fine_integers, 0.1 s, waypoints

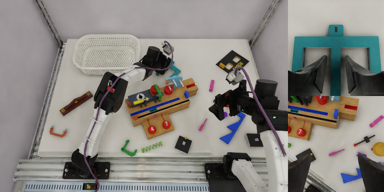R 213 -237 234, 66 48 -57, 56 -83 -6, 91. L 554 -52 25, 62 -59 -51, -69 -72 -1, 36. Camera -182 46 958, 50 1 -86, 1 -100 -1
21313,-23670,23377,-24373,-7018,-12394,9060,55447,-5181,2464,22700,-9208,13043,3557

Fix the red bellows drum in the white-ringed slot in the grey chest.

21317,-23686,23397,-24459,-6966,-12341,9060,55467,-5273,2723,22765,-9159,12984,3714
